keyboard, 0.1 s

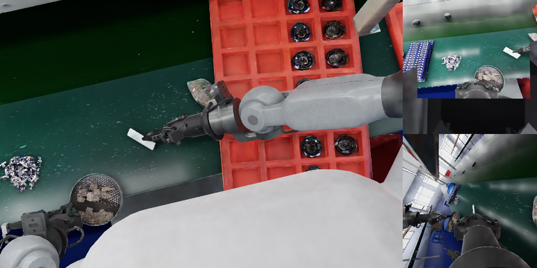R -132 1059 164, -86 49 -12, 34 74 57, 5. L -300 1053 7, -6 92 39, 99 0 14, 4. Camera 1086, 0 99 16, 100 0 0

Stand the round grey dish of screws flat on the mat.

R> f2 x5 L> a2 f1 w13 x4
